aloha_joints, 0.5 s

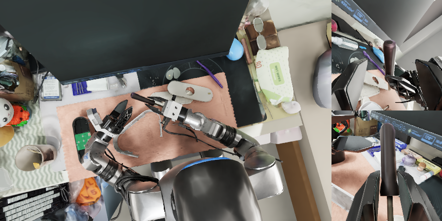R joints -21 -16 43 -20 14 16 4, 253 88 121, 56 82 -11, 83 -56 8, 20. L joints -11 22 44 -14 -45 75 -62, 251 157 148, 62 -78 12, -54 -31 78, 54. Camera 165 55 750, 8 -2 -100, -22 -98 0
[-0.189, 0.386, 0.769, -0.248, -0.784, 1.316, -1.075, 0.66, -0.364, -0.282, 0.746, -0.341, 0.241, 0.272, 0.067, 0.24]

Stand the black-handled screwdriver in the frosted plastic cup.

[-0.196, 0.379, 0.771, -0.239, -0.791, 1.310, -1.077, 0.67, -0.377, -0.280, 0.739, -0.348, 0.238, 0.260, 0.068, 0.00]
